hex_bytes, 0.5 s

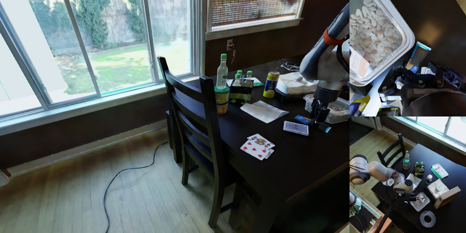R 584 473 617, -1 100 -1, -46 -2 -89, 77. Camera 492, -4 55 84, 100 7 0

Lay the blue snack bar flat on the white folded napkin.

7FC7FD87F8008008001DB
